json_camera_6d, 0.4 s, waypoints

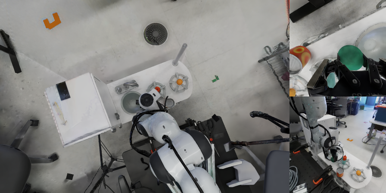R 16 46 1293, 2 9 100, -100 -5 2, 56. Camera 1332, 0 -9 -100
{"arm": {"position": [0.016, 0.046, 1.293], "rotation": [-0.051, 0.995, -0.088, -0.999, -0.049, 0.021], "gripper": 0.056}}

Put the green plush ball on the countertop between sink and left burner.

{"arm": {"position": [0.030, 0.058, 1.308], "rotation": [-0.034, 0.995, -0.090, -0.999, -0.034, 0.005], "gripper": 0.022}}
